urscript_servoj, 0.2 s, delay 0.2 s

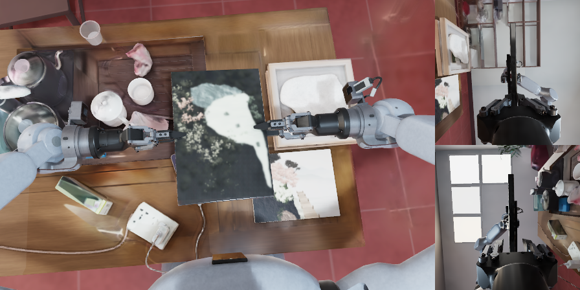R joints -110 -40 37 106 142 -34 -74, 366 -89 356, 1 100 0, 1 0 -100, 43. L joints 112 26 -49 -108 -141 42 54, 365 76 360, 0 -100 -1, 0 -1 100, 12. Camera 166 15 1139, 22 -2 -98, -8 -100 0
servoj([-1.9118, -0.6923, 0.6393, 1.8585, 2.4765, -0.5922, -1.2916]) # right
rq_move(132) # right
servoj([1.9526, 0.4538, -0.8587, -1.8797, -2.4643, 0.7271, 0.9509]) # left
rq_move(221) # left

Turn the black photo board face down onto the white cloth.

servoj([-1.9213, -0.7049, 0.6524, 1.8642, 2.4875, -0.5857, -1.2843]) # right
rq_move(255) # right
rq_move(255) # left
